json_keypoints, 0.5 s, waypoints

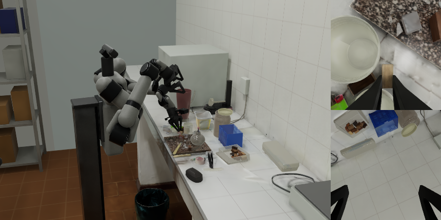R 277 -251 383, 78 4 -63, 29 86 41, 89. L 394 28 27, 20 -47 -86, -90 -43 3, 13. Camera -368 -1632 814, 35 87 -34, 93 -38 0
{"right": {"points": [183.7, -256.1, 458.7, 261.1, -298.2, 360.7, 292.4, -204.1, 405.5]}, "left": {"points": [369.7, 84.7, 130.0, 378.8, 21.3, 27.2, 408.6, 35.6, 26.3]}}

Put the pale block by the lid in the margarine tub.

{"left": {"points": [411.7, 82.4, 235.1, 410.1, 36.8, 123.4, 435.7, 42.2, 123.9]}}
